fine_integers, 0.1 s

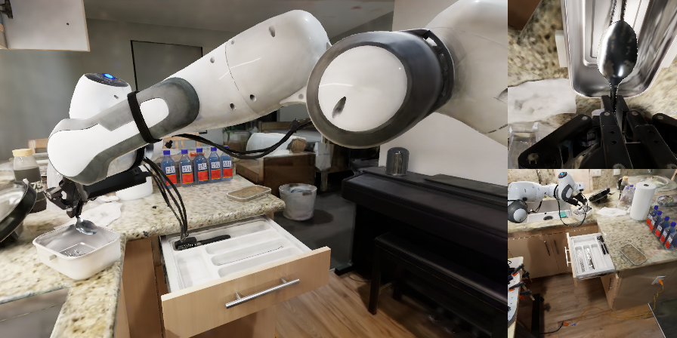R 715 583 122, 45 33 -83, -59 81 1, 6. Camera 30 451 344, 87 -44 -22, -46 -89 -2
71548,58298,12222,-7899,24474,2464,633

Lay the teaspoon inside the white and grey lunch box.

70919,57785,9021,-8038,24884,2283,6
